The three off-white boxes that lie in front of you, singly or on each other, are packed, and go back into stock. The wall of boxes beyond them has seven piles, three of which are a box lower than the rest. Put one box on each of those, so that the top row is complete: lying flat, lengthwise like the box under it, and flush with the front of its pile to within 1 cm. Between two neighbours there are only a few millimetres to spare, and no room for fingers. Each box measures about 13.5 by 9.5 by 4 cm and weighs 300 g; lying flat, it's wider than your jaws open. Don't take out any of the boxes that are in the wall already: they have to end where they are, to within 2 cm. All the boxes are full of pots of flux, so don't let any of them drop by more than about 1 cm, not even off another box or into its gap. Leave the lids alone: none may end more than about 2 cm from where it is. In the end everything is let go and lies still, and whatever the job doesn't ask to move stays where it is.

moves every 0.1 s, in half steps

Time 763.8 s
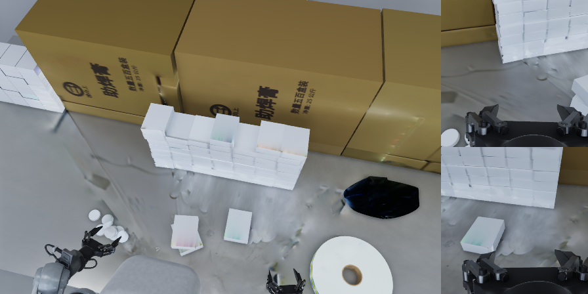C559 R553826313494557582600501507090e539758165 L393828349536558573589501455089e362783208

R503502497500498498500e504496501
R512508491494494491500e519482504
R525514482487488480500e541462507
R534518478483480471500e563444515
R540520479478472466500e580430528
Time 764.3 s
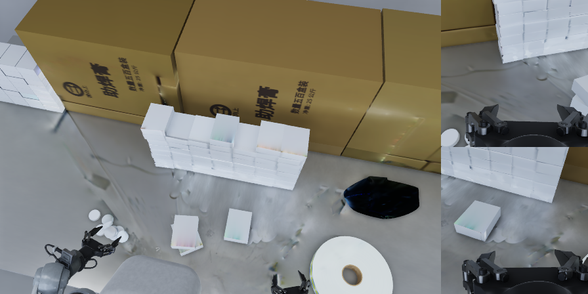C559 R558829310495565576598487517090e548750167 L393828349536558573589501455089e362783208

R542520485475464462500e595422543
R536518496476454458500e607416560
R523518513478448458500e614418581
R505518532481444459500e617428603
R479520552484438463500e615444622
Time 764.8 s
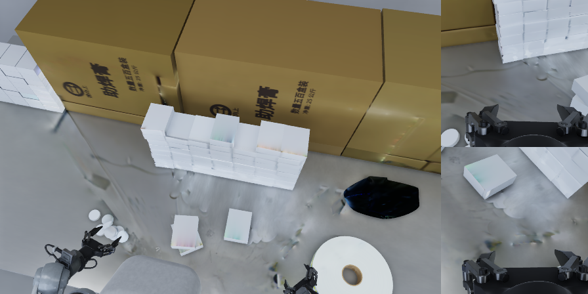C559 R565832313494579561572461558090e573732185 L393828349536558573589501455089e362783208

R447526567487434468500e610466640
R415532578493434477500e601492652
R383538583497436484500e585520655
R354540583500438492500e569550655
R331538578506444501500e550576645
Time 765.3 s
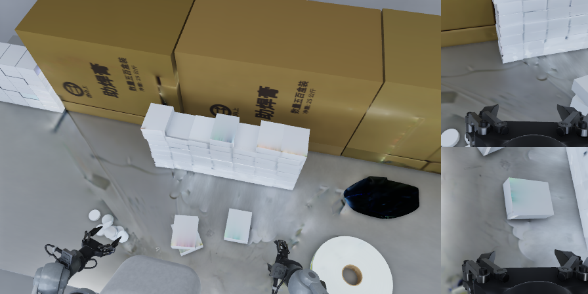C559 R542839333478583552523453585090e593735219 L393828349536558573589501455089e362783208

R321532570510450508500e530596629
R318522558511458512500e514606612
R325512551512468516500e497618591
R336508538511476520500e484618567
R359502531511482520500e476610548
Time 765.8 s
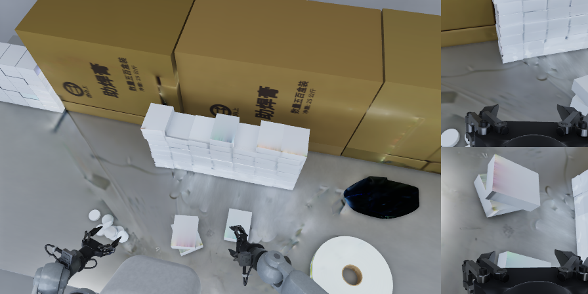C559 R505842346457575551503445584090e596757242 L393828349536558573589501455089e362783208

R382496524508488519500e472598533
R408492518506494517500e472580521
R434494515505496513500e476560511
R463498508502498508500e485536505
R484500501e492516502
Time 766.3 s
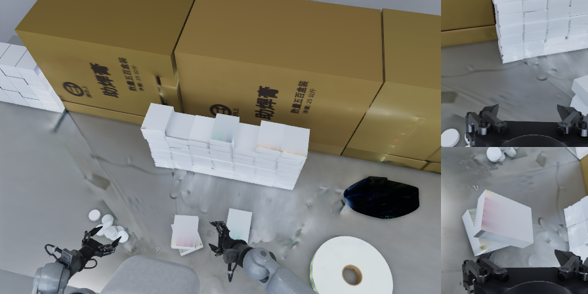C559 R485840351445566552505441581090e590774247 L393828349536558573589501455089e362783208

R496500501
hold
hold
hold
R498506500500500500460 L515506503504510507460
R496508501500500500460 L532514505507518513460
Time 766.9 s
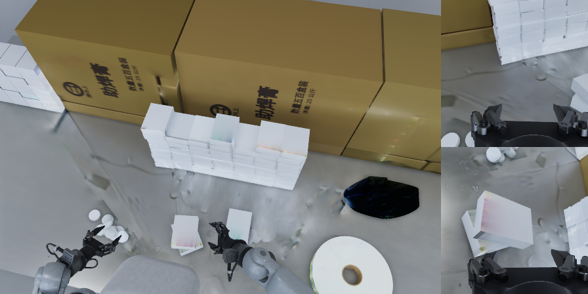C559 R485841351445566552505441581071e590775247 L395829350537558573587506451070e360783209

R492508502500500500460 L546520504508524517460
R490508502500500500460 L548524504508528519460e444478533
R490508502500500500460 L550524503508530519460e439478540
R490508502500500500469 L548528502506528519471
R490508502500500500484 L548528504508528519487
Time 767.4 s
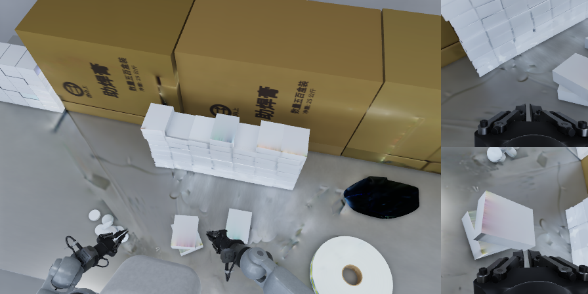C559 R483842352445566551505441581007e589777248 L408834351544559567570524433006e348779218

R493508504 L548524506509528521500
R493508504 L546526506509528521500
R493508504 L548524506508528519500
R490508502 L548526506508528519500
R491508504 L548524506510528518500
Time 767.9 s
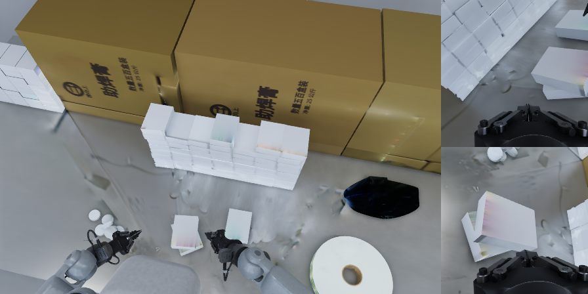C559 R481844352445566551505441581002e587780249 L420840352550562561545541421004e338779234

R491508504 L547524508511528520500
R491508504 L546526506509528521500
R490508502 L547526508509528521500
R490508502 L547526508509528521500
R490512502 L548528506508528519500
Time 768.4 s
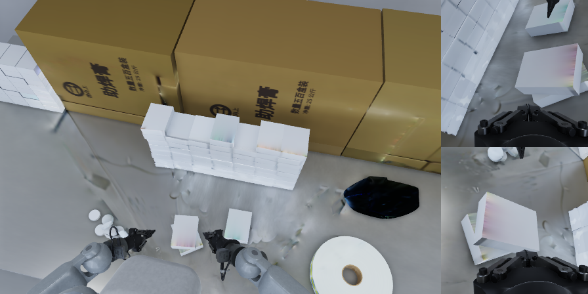C559 R479846353445566551505441581002e586782251 L432845354553566553515555418004e332781253

R490516502 L546530506508528519500
R492512502 L526522505505516511500
R490516502 L517524504504508507500
R490522502 L519532504502508508500
R487524499 L521532502501508506500
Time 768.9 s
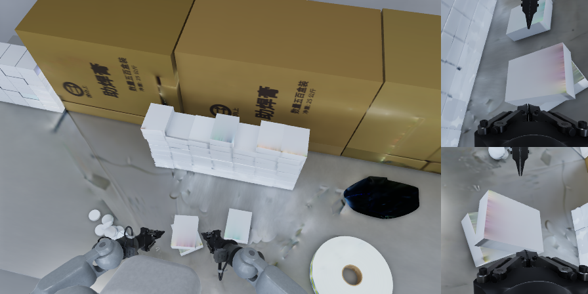C559 R477851354445566552505441581002e584785252 L440851355553569549498559419004e333785263

R489520498 L513526505501506504500e519528504
R492516500 L511522502501504504500e518526498
R494514499 L507518503
R492514500 L504516501
R492514500 L502516502
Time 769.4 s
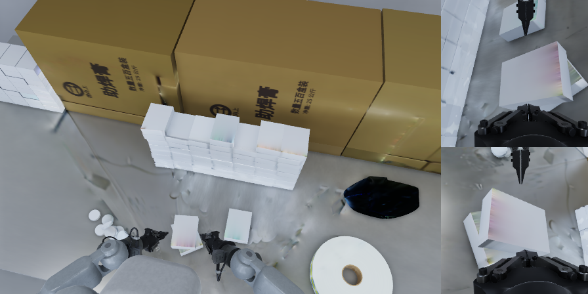C559 R475854354445566552505441581002e583787253 L443856355553570548495560420004e336790264

R494512499 L502514502
R494512499 L502516502
R494512499 L500516502
R496508499 L500510502
R498504498 L498506502e508510492
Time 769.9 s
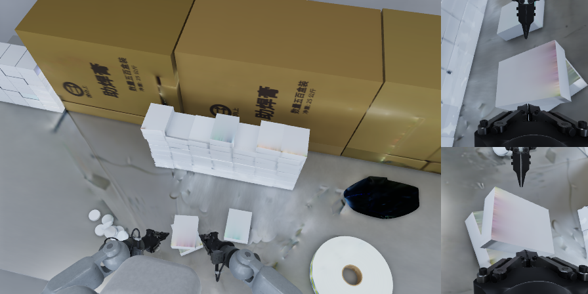C559 R475857354445566551505441581002e582788253 L443858355553569548495560420004e337791264

L498504502e507508492
L497504503
L496506501
L496506501
hold
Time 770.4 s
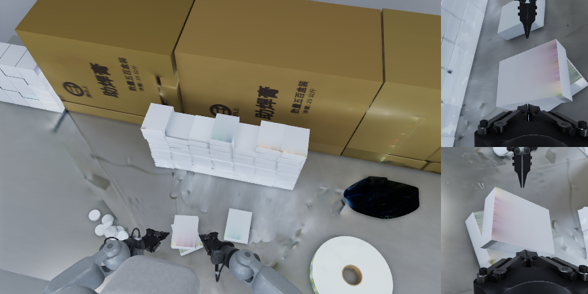C559 R474857354445566552505441581002e582789253 L443858355553569549495560420004e338792263

hold
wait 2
R496516501 L504516499
R495532503 L506532501
R490546502 L508542500
R488550503 L509544502
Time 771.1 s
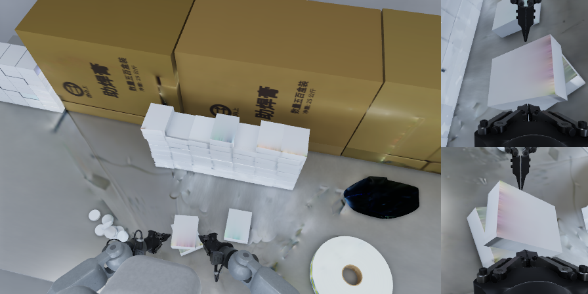C559 R473863355445566552505441580002e580791254 L444864355553570548495560420004e340795263

R482532500 L515530501
R477514497 L520514500
R471496496 L524496497
R470488492 L525490492
R460482486 L530486487e517516492
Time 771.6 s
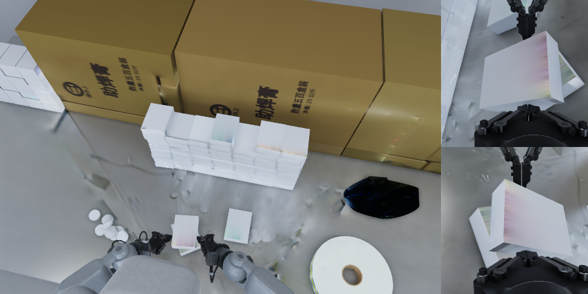C559 R471867355448567553505441580002e577794255 L446868356550571549495559420003e343798263

R451476484 L537478484e520518487
R453460484501494506500 L537460484501502494500
R455444483502492508505 L535444484500504492500
R459418491504494509505 L537416490502510489500
R462400494504496509500 L536400496505512487500
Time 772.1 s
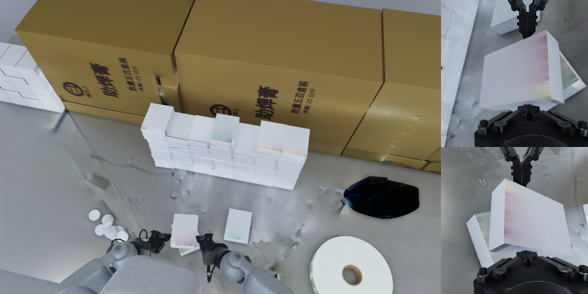C559 R471860354450568554506441581002e578793256 L446861356549572549495559419003e344799263

R467392517508496508500 L541390520507514486500e500500516
R471394535508496508500 L545394535507518486500e509510531
R475398555510496510500 L549396557509518484500
R477402562510496510500 L549402563511518483500
R473406563510496508500 L543410566509518484500
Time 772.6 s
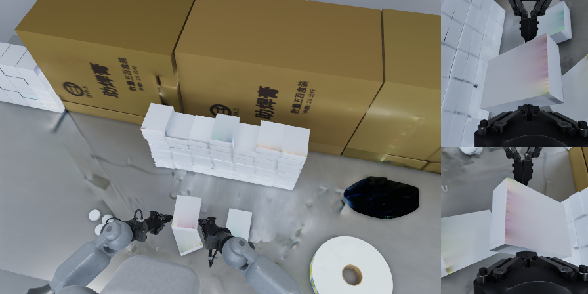C559 R474841368452565559510437577002e579790262 L450841370559565548492563423003e345800273

R469404564510496508500e479510545 L541416565507518486500
R467404565510494508500e477510546 L539416567508518488500
R469404564510494508500 L539418565507516486500
R471406564510496508500 L541420565507516486500
R471408562510496508500 L540422563505516487500
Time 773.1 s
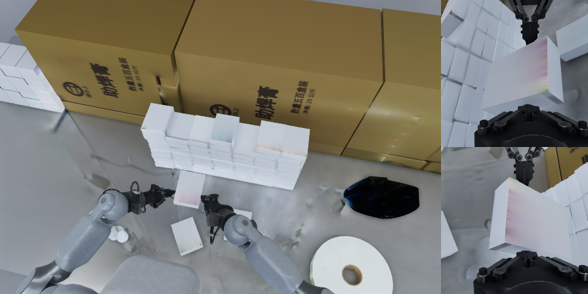C559 R477824387454561565513433573002e575790273 L453824391568559545489568428002e351801291

R470412560510494508500 L542426560504516489500
R470414560508494507500 L541430557504514489500
R469418556507494505500 L540436553504514491500
R469422554507494505500 L541440548502512491500
R467436538506492507500 L538452533500510492500
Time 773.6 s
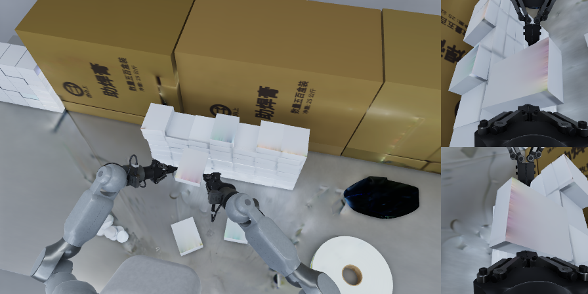C559 R479811402455558568515430570002e572787284 L456810407572554542488571430002e358799307

R465446526505492505500 L536464517501510494500
R462464506503492505500 L534480497501510496500
R462472494503490505500 L531488485501508496500
R461480488503490503500 L532496479499508496500
R460480486503492503500 L532496477499508496500
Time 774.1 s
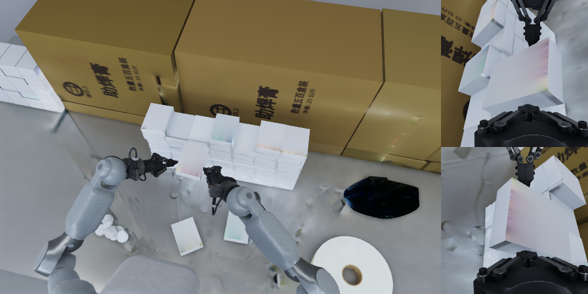C559 R480806407455557568515430569002e571786287 L457806412573553542488571431002e360798312

R460480486503492503500 L532496477499508496500
R460480486503490505500 L532494477499508496500
R460480486503490505500 L532494479499508496500
R460480486503490505500 L532494477499508496500
R460480486503490503500 L532494477499508496500
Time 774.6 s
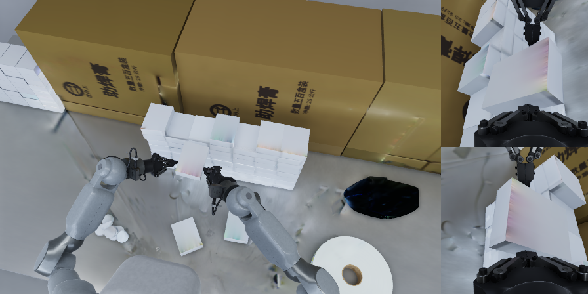C559 R480806407455557568515430569002e571786287 L457806412573553542488571431002e360798312

R460480486503490503500 L532494477499508496500
R461460490505490503500 L533476481501506494500
R459442493505490503500 L533458483503506493500
R460414503508490500500 L535428490504506491500
R459396511510488498500 L536406496508506490500
R462406525510488500500 L541414509510508490500
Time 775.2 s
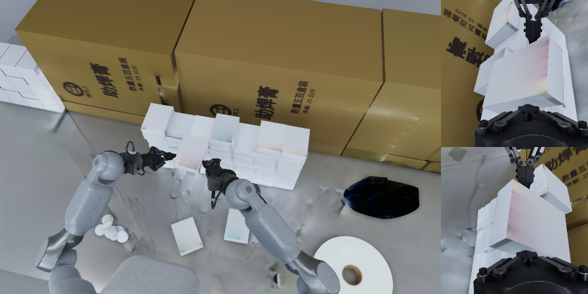C559 R480794411455557569512427568002e571781292 L457795416574550545492573432002e362796316

R468428534511490502500 L546432514508508492500
R469452544507490503500 L550458530505508495500
R468462552505490503500 L552474542503510495500
R464472530505490503500 L547486520501510496500
R460480531505490503500 L546494523501508496500
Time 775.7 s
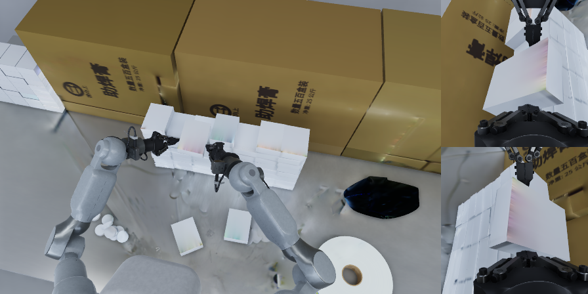C559 R483788424456555571512425565002e567776300 L460788428575547547493576435002e368793325

R460488543502490502500 L551498536502508498500
R459484527503490503500 L547498520499508496500
R453498510503488503500 L544512503499510496500
R453516508503488503500 L543530501501510496500
R453530502499490504500 L546544494497508497500
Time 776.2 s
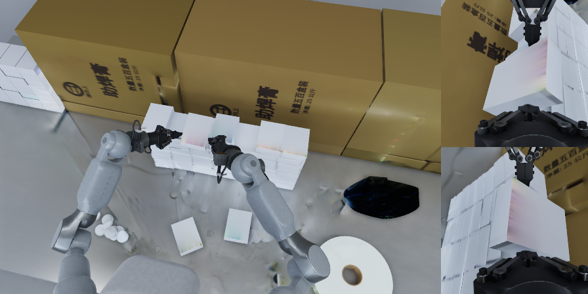C559 R485792433456555571511425565002e564776303 L462792437575547547493576435002e373791329

R451530490497490505500 L543542482493508497500
R450514484499490504500 L542524476496510499500
R451506484495490507500 L544516478494510499500
R454506486492490508500 L546516478489510498500
R454504486492490508500 L548516477489510498500
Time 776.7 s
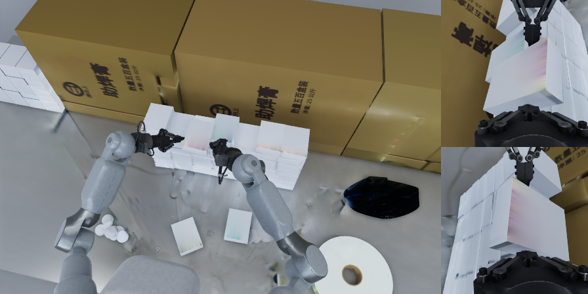C559 R486800433456559568513429570002e563778303 L463801437574552544491571430002e375792330

R452490488497490507500 L544502478495508497500
R451484492501488506500 L543496482499508494500
R451484492501488506500 L544498484499510494500
R452486494499490506500 L544500486497510497500
R449484493501490506500 L544496484499508496500
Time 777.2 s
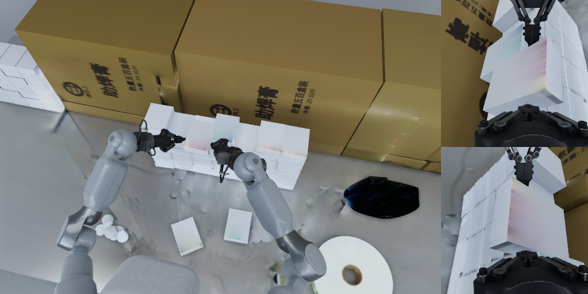C559 R487803434455561566514432572002e562777304 L464804438574554541491568428002e377791331

R449484493503490505500 L542496485501508496500
R450486495503490505500 L542496487501508496500
R448488495503488503500 L542498487501510496500
R447484493503488503500 L542494485501510496500
R448482489503490503500 L543492480501508496500
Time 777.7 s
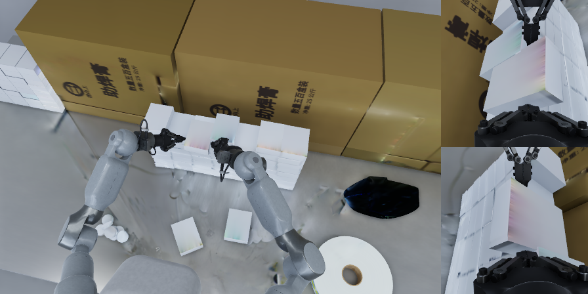C559 R487804435455561566513432572002e561777305 L464805440574554541491568428002e378791332

R450482486501490506500 L542490478501508496500
R450482486501490506500 L542488478501508496500
R450482486503490505500 L542488478501508496500
R448482487503490503500 L542488478501510496500
R448482487503490503500 L542486478501510496500
R450482486501490504500 L542488478501510496500
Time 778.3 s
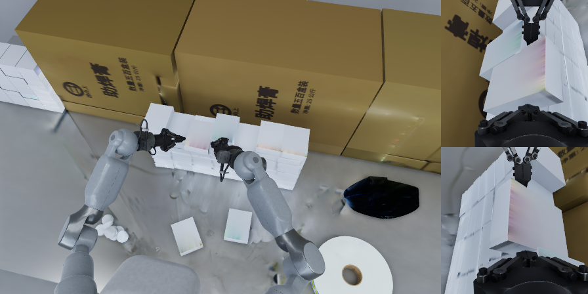C559 R487804435455561566513432572002e561777305 L464805440574554541491568427002e378791332

R450482486501490506500 L544488478501508496500
R450482486503490505500 L544488478501508496500
R450482486503490505500 L542488478501508496500
R450482486503490503500 L542486478501510496500
R450482486503490503500 L544486476501510496500
R450482484503490503500 L544486478501510496500
R461488488501490506500 L533490483503510495500
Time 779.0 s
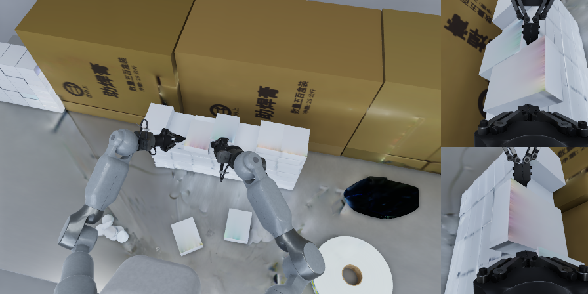C559 R487804435455561566513432572002e561777305 L464806440573554541491568427002e378791332

R474492493501490506500 L522492489503510495500
R487494495501490504500 L511496494501508496500
R499498496501492504500 L500498498499506496500
R502498479500494502500 L490496484
R504498464 L481496471
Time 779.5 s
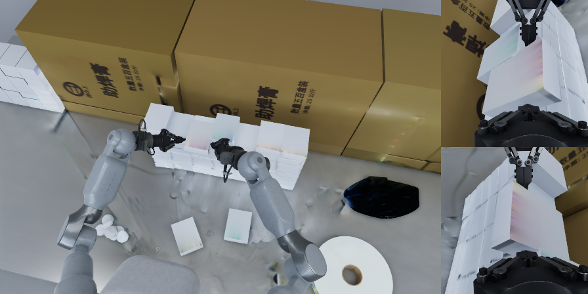C559 R487804433451559564511431572002e562778303 L463806438576552538489568428002e376791331

R500500443 L475496450
R499504431 L478494435
R497502449 L489492449
R486502464 L509490455
R474500467 L520490453
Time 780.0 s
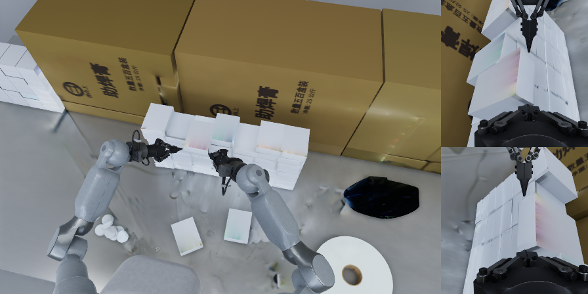C559 R484804421451559564511432572002e567780297 L460806426576553538489568427002e370795324

R467498489 L531492473
R473500516 L535492502
R490498537 L531492528
R502494545 L515498542
R507494531 L503498530
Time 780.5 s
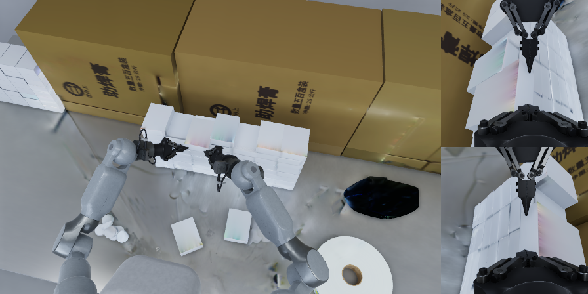C559 R481805426450559563511432572002e564780301 L466805429577552538489568428002e374795326

R506496527 L504498526
R506496527 L506500529
R508496529 L507498531
R504496520 L502498520
R503498516 L501498516
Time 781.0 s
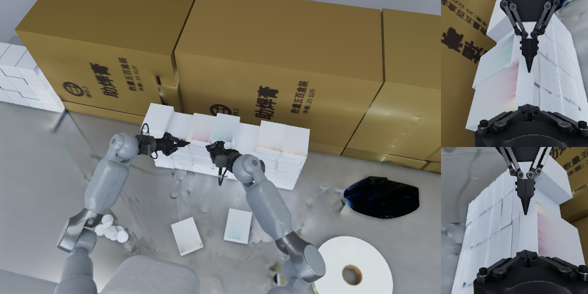C559 R482805432450559564511432572002e561779304 L467805434577552538489568428002e377793330

R503498516 L503500516
R505496515 L503498516
R503496514 L503498514
R502496508 L502498510
R502496508 L502498510
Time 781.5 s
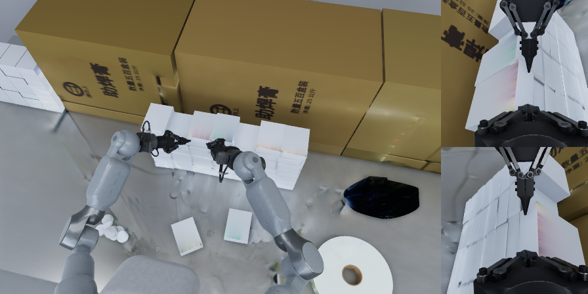C559 R483805435450559564511432572002e560778305 L468805437577552538489568428002e379792332

R505496511 L501498512
R505498511 L501498514
R504498507 L502498508
R500496502 L501498504
R500496500
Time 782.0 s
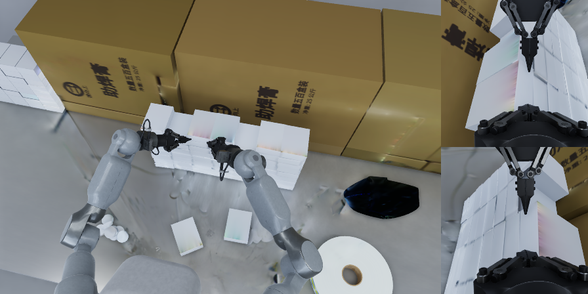C559 R483805436450559564511432572002e559777306 L468805439577552538489568428002e379791332

R500496500
hold
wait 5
R500502482 L492502483
R502504463 L483504467
R502514444 L473508444
